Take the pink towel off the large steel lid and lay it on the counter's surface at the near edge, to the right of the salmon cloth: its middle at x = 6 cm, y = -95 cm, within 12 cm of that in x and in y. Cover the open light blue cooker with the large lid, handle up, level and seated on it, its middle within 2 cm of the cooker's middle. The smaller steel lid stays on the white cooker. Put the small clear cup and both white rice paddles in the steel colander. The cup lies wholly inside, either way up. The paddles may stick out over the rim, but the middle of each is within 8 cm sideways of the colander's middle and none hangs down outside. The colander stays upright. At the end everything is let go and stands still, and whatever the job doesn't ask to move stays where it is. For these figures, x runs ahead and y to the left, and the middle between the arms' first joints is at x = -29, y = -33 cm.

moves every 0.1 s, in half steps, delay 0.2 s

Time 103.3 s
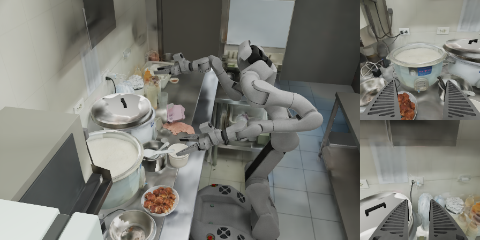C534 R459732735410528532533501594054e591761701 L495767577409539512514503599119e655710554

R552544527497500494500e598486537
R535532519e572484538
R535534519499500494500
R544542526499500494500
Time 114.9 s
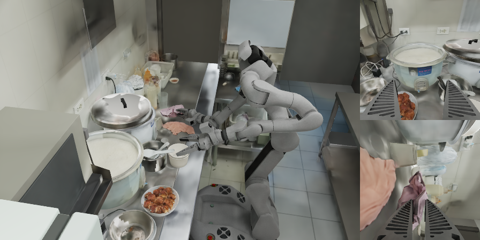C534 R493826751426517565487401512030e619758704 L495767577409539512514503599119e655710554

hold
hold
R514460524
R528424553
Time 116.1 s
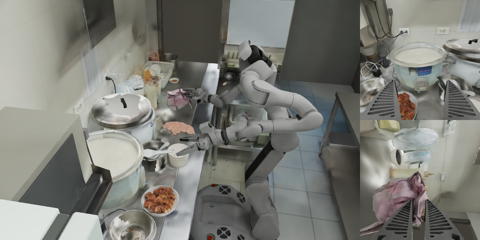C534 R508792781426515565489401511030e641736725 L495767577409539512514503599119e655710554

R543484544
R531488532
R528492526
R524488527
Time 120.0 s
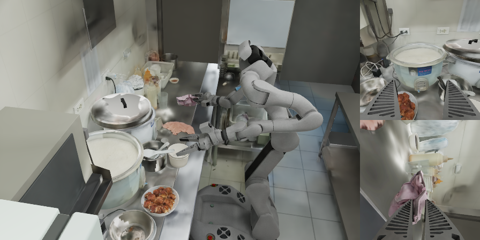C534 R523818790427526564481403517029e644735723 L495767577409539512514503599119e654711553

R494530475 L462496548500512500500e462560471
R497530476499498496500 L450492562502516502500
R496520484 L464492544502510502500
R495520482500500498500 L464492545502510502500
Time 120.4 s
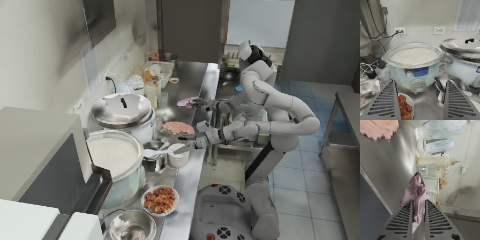C534 R524826784428529563478404519029e642739720 L490768584410540517520503598119e650718550

R499528478500500498500 L457494555500514502500
R498530474497500496500 L450490560500516502500
R495518482 L463492542500510502500
R495520480 L464492544500510502500
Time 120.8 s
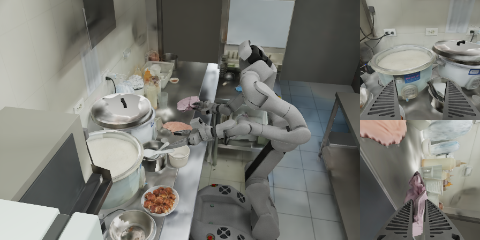C534 R524831781429531563477405521029e641741718 L484767592411539524527502596119e641729547

R499528476500498498500 L459496552500514502500
R496530474497498496500 L450494560500516502500
R493518481 L464494544502510502500
R495506491502498500519e498508488 L464492544502510502500
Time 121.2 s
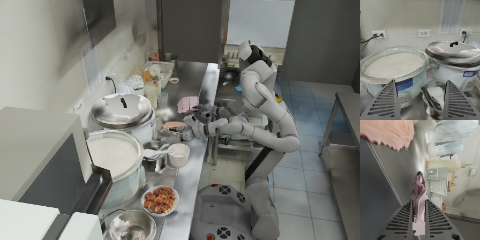C534 R524837776430534562475406523029e640744715 L475766603414538533536502593119e628741545

R497500496502498500519 L459496554502514500500
R498500500500500500512 L452494561500516500500
L463492542500510502500
R514490484 L463492542500510502500
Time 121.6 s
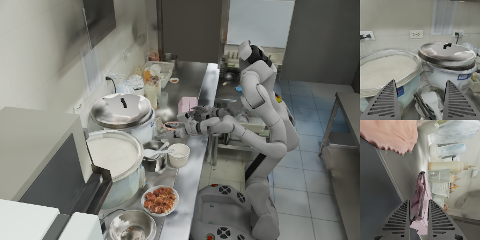C534 R524838775430535562474406523046e640744714 L469766612416538539542501591119e615749545

R530480469 L459496552502514500500
R543478464 L452492559502516500500
R533484477 L463492542500510502500
R523478481492500503500 L463492542500510502500
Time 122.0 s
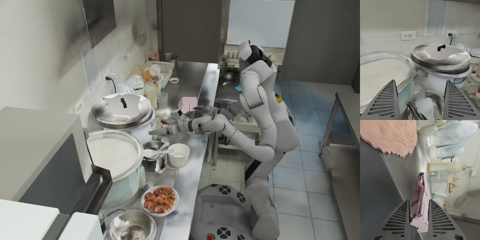C534 R528836770429535562474406523047e644742713 L460765623420538547551500586119e599755545

R517468477485500508500 L459496550500512500500
R522470469479500507500 L452492559500514500500
R519482475484500504500 L465492541498510500500
R511484480484500504500 L463492540498510500460
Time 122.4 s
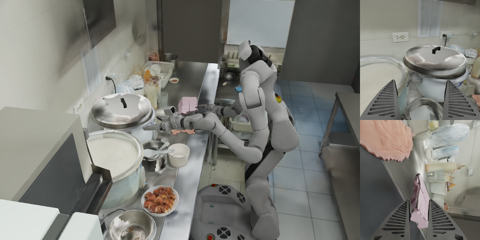C534 R532830766428537559479408532047e650736713 L453764632424537554558500582119e585757547

R506478485481502507500 L459496550498514498460
R503474481479500507500 L452492557498516498475
R506486485484500504500 L463490540500510500500
R506486485484500504500 L463492540500510500500
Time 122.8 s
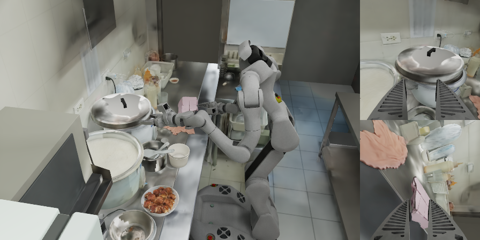C534 R533825763427540555484411543047e655730715 L445764642430539560565501576074e571757548

R502480486481500507500 L459494552498512498500
R501476482477500509500 L450488558496514499500
R504486485485500506500 L463488540498510498500
R506486485484500504500 L463490538498510498500
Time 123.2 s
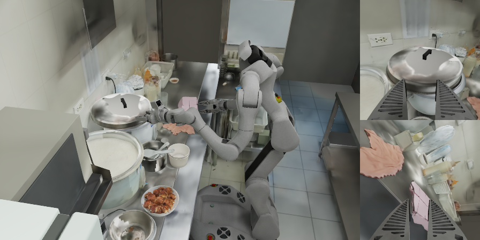C534 R532821761425543550488417554047e658725716 L438764652435541564571501571074e557754551

R504480487479502507500 L461496550497512496500
R504476483477500507500 L452492557495514497500
R506486485484500504500 L463486542498510500500e434464507
R506486485484500504500 L461482542498510500500e437460509
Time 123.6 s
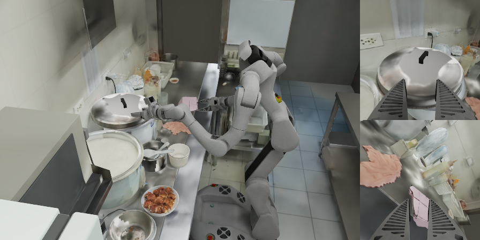C534 R532817759423545546492423563047e661720717 L432764659441544568575500566074e544750553

R502480486479502507500 L454490545496512499500
R504476483477502509500 L447484556496514499500
R506484487485500506500 L461482540498510500500
R505486489486500504500 L463482540498510498500
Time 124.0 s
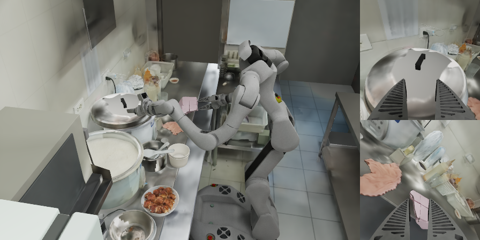C534 R532812757421547540497432574047e664715717 L424764670449547572581500558074e530741557

R503484490482502505500 L464490544498510498500
R502482488485502506500 L461484542498510498500
R505486489487500506500 L469484535498508500500
R503490493488500504500 L472486528498506500500
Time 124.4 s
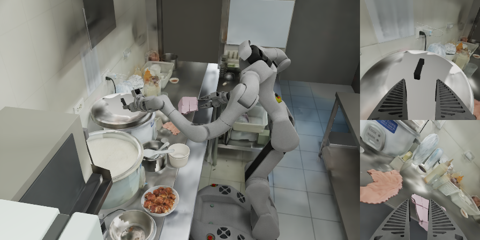C534 R533808755419547535500440580047e666712716 L417763678455550574585500552074e520732562

R504494497492502501500 L481490521
R503492493492502503500e507496489 L489492510
R501488492488500504500 L497494505
R501488494488500504500
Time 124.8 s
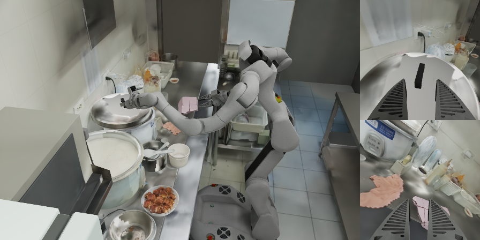C534 R533806753418547532502445584047e667710715 L414761682457550575586500550074e515727566

R501490494490502503500
R503492493492502503500
R501490494492500503500
R501490496490500503500
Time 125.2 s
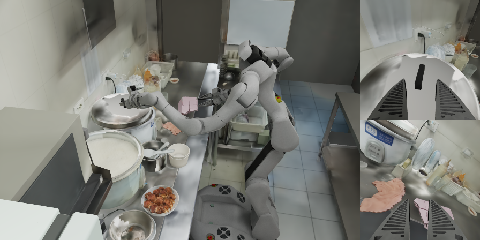C534 R533804752417547530504451587047e668708714 L414761682457550575586500550074e515727566

R501492496492500503500
hold
hold
hold
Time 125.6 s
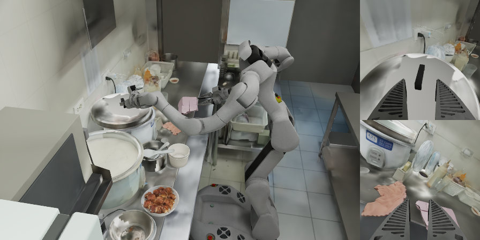C534 R532802751416547527504455589047e669707714 L414761682457550575587500550074e515727566

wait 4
L487514522
L474528546
L481516535
L480508533
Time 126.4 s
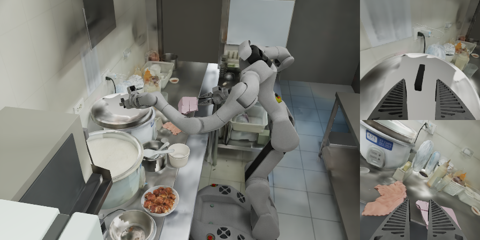C534 R533802751416547527504455589047e669707714 L412763685457550575587500550074e514726568

L473516538
L476514542
L477506538
L487500522500500500460
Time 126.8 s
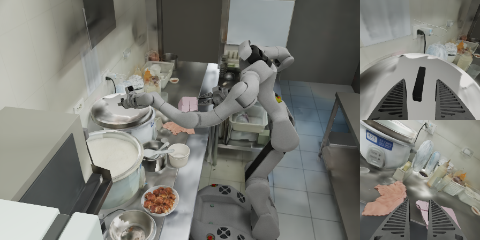C534 R533802751416547527504455589047e669707714 L407768693457550575587500550074e511721576

L495496509500500500460
L498496500500500500460
L500500498500500500469
L500500500500500500475
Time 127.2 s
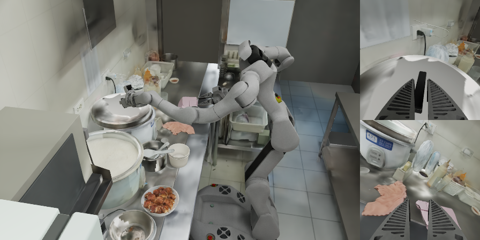C534 R533802751416547527504455589047e669707714 L406767696457550575587500550026e509718580

L500502498500500500478
L500502498500500500478
L500502500500500500478
L502494500
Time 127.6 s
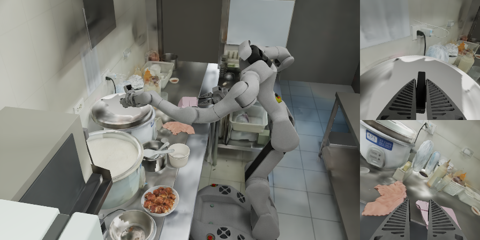C534 R533802751416547527504455589047e669707714 L406767696457550575587500550023e509718580

L506486499
L512470496
L515456494
L515448494
L518452495
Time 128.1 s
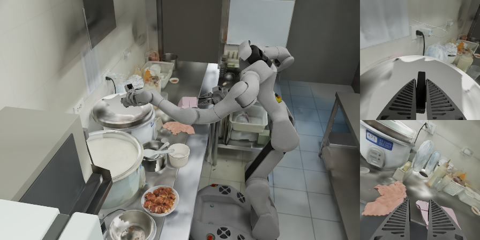C534 R533802751416547527504455589047e669707714 L408765695457551574587500550023e510719579

L520452495
L520450495
L510466499
L502482500
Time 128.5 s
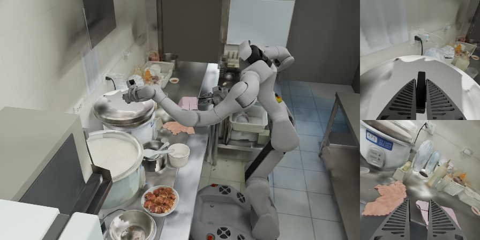C534 R533802751416547527504455589047e669707714 L412756693457551574587500550023e510721576

L498490500
L498488502
L498488502
L498488502
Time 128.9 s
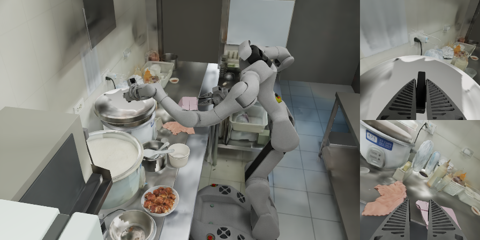C534 R533802751416547527504455589047e669707714 L412755693457551575587500550023e510721575

L498490502
L498492502
L498494502
L500496502
hold
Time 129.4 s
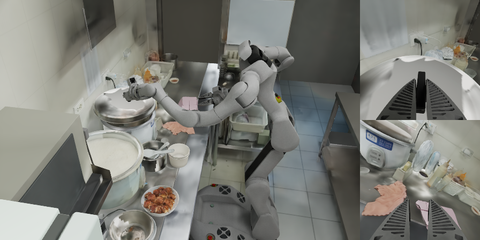C534 R533802751416547527504455589047e669707714 L412754693457551575587500550023e510721575

hold
hold
hold
L494502471500494500490
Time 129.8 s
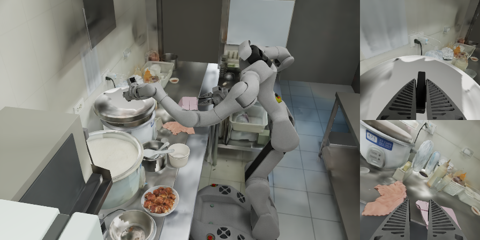C534 R533802751416547527504455589047e669707714 L412754693457550575587500550023e511722574

L486502441500488500490
L481510422500484500490
L491512451500490498490
L493512452498492498490
L489508439498488498490
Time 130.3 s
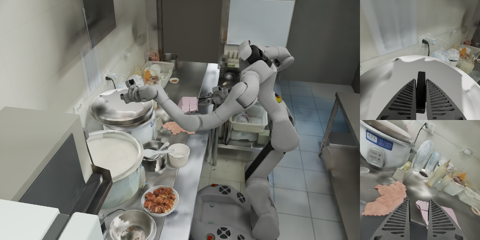C534 R533802751416547527504455589047e669707714 L409753682451549571582500557023e513725570

L479508420498484500490
L491512451498490498490
R481508478495496495523 L491512451498490498490
R464516457491490491523 L487508437500488500490
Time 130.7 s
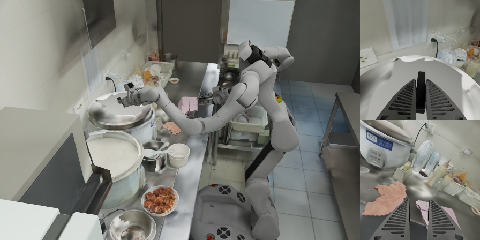C534 R533802751416547527504455589047e668707715 L406754671445550567578500563023e516729565

R450516445490486489512 L481508420500484500490
R465508465495492495500 L493512450498492498490
R465506465495492495500 L493512452498492498490
R459514453491490491500 L487508439498488500490
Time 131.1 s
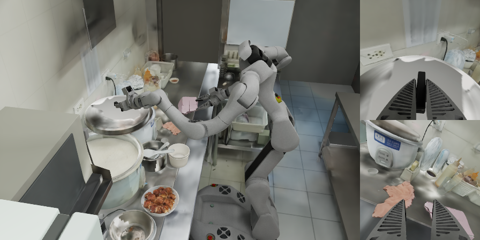C534 R526805744418553520496460592069e665709719 L403754660440550563572500569023e519732561

R449516443490486489500 L481508422498484500490
R465506465495490495500 L491510451498490498490
R465506465495492495500 L491510449498490498490
R459512455491490491500 L487506437500488500490
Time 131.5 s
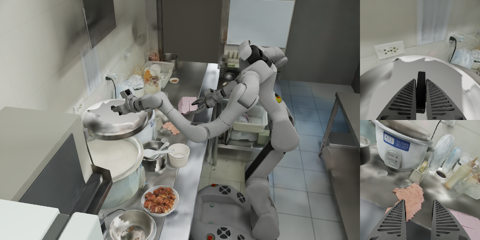C534 R520808735420559511488466593069e661713724 L401754649435550558567500575023e522734558

R447514443490486489500 L481508420498484500490
R464508463495490493500 L491510451498490498490
R464508461493490495500e468528515 L491510451498490498490
R461514451491490491500e456536520 L487506437498488500490
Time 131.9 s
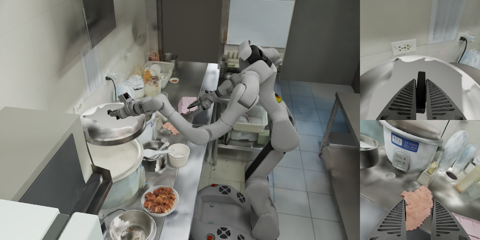C534 R513811728424564503480472594069e654717729 L398754638431550553561500580023e524735556

R450514446490488489500 L483508422498484500490
R465506465495490495500 L489508449498490498490
R463506467495490495500 L491508449498490498490e505496479
R461516455493490491500 L487506437498488500490e509498477
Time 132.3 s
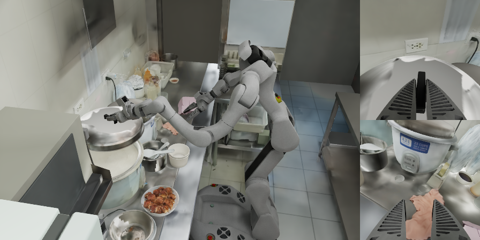C534 R506814719427569494473480594069e645723733 L395755627427550547554500584023e526736553

R448512449493488491500 L480506416498484500490
R462504471495492495500 L489508449498490500490
R460504473495492495500 L489508451498490500490
R460516457493490491500 L487506437498488498490
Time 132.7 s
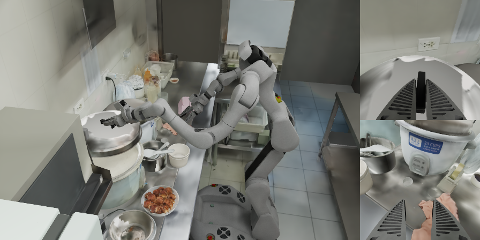C534 R500817711432572486466487593069e636727737 L393755616424550542548499588023e528737550

R445512455493488491500 L481504420498484500490
R456500478495492497500 L489506449498490498490
R453504482498494498500 L489512449498490498490
R456524464495492495500 L487514437498488500490
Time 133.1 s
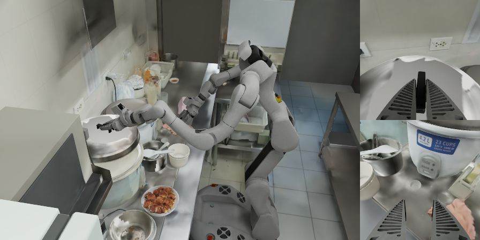C534 R494821702438575477460495591069e624732740 L390755606421550535541499591023e529737549

R445518465495492497500 L483516426498486500490
R453504482 L489512451498490500490
R463510493 L494522473
R473522492500498500500 L496532486e512502486
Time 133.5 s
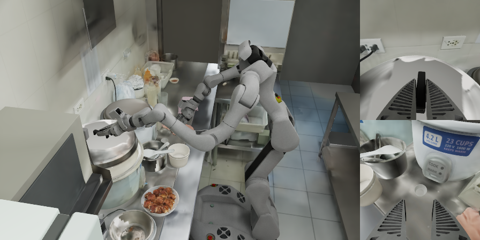C534 R486825695442577472455500589069e614738739 L388757594418550529533499594023e531738547

R475522493 L498538488e512502486
R473514498 L498532488
R481512495 L499526490
R483508494 L499522494
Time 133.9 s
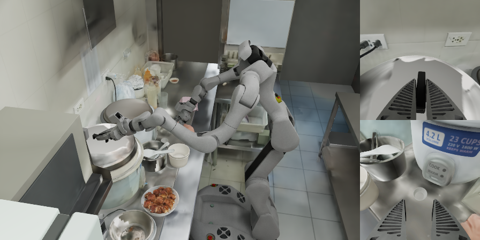C534 R482830694443577471455500589069e609741737 L387763592418550528532499595023e533739546

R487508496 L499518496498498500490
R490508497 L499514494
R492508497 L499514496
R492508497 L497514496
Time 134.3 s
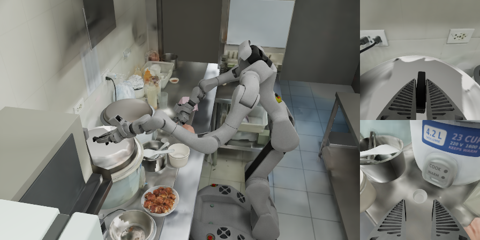C534 R480831693443577471455500589069e607743735 L387766591418550528532500595023e534739546

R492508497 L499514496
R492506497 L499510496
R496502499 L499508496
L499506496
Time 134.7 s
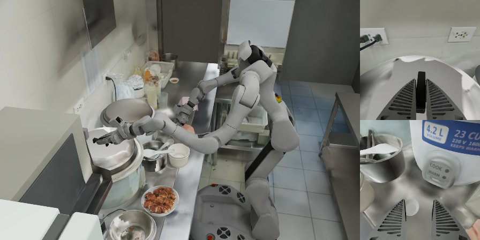C534 R479833692443577471455500589069e606744734 L387767591418550527531500595023e534740546

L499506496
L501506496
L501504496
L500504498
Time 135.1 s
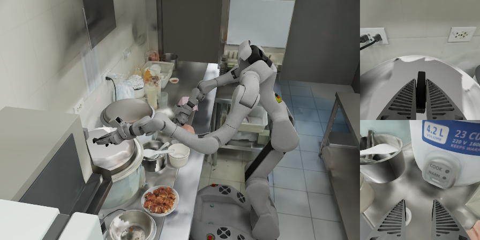C534 R479833692443577471455500589069e606745734 L387768591418550527531500595023e534740546

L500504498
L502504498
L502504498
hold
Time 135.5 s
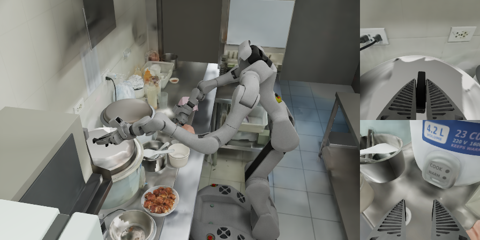C534 R479833692443577471455500589069e607744734 L387768591418550527531500595023e534740546

hold
R527498492
R551498487
R563504487
R543508490
R535506493
R530500496
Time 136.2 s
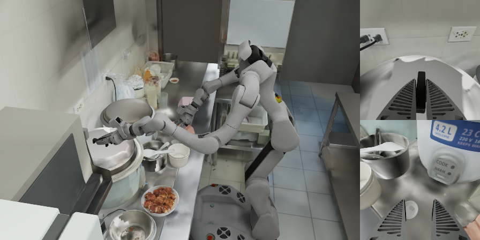C534 R487833689443576471454499589069e613742735 L387768591418550527531500595023e534740546

R531502494
R527502494
R522502497
R518502497
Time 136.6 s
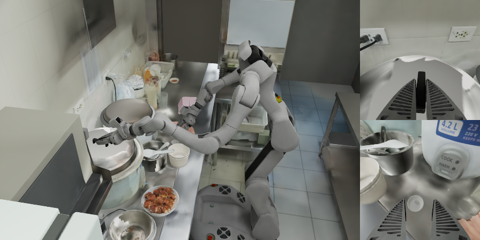C534 R492833688442576471454499589069e617740736 L387768591418550527531500595023e534740546

R514500500
R512500500
R512500500
R510500501
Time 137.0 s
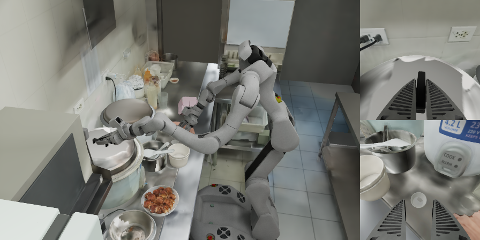C534 R495833687443576471454499589069e619739736 L387768591418550527531500595023e534740546

R510500501
R506500501
hold
R499500504
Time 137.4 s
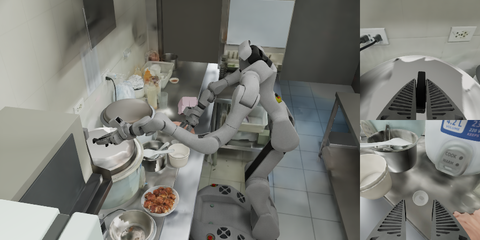C534 R497833687443577471454499589069e621739736 L387768591418550527531500595023e534740546

R499500504
hold
hold
hold
hold
